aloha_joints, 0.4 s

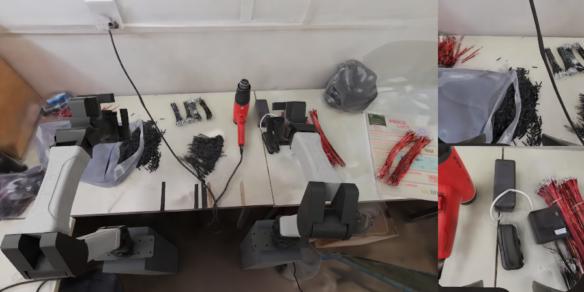R joints -6 81 58 -31 -3 -6, 336 -302 118, 59 -1 -80, 0 -100 1, 66. L joints 0 72 69 -42 0 -1, 331 270 216, 71 0 -70, 1 -100 1, 74. Camera -109 -43 877, 50 -3 -87, -6 -100 1
[0.000, 1.260, 1.210, -0.726, 0.002, -0.017, 1.00, -0.105, 1.417, 1.015, -0.539, -0.051, -0.098, 0.89]

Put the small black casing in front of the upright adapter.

[0.000, 1.260, 1.210, -0.726, 0.002, -0.017, 1.00, -0.118, 1.392, 1.044, -0.544, -0.074, -0.096, 0.89]
